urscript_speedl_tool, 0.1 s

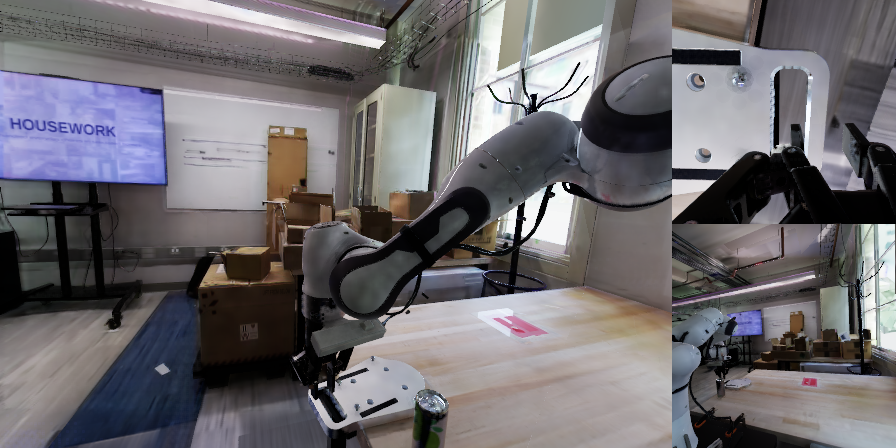R -10 421 505, 2 100 -1, -86 1 -51, 34. Camera 488, 1 15 99, 100 -4 0

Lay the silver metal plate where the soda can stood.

speedl(in_tool([0.000, 0.000, 0.000, 0.02, -0.04, -0.04]), a=5)
rq_move(153)
